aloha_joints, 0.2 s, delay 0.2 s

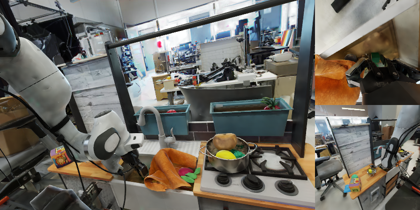R joints 11 77 -12 -90 8 175 27, 637 -38 38, 17 -15 -97, 45 89 -6, 41. Camera 188 -407 537, 85 42 -31, 38 -90 -20
[0.184, 1.335, -0.211, -1.565, 0.140, 3.048, 0.473, 0.46]

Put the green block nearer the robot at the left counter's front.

[0.179, 1.339, -0.205, -1.556, 0.146, 3.050, 0.461, 0.47]
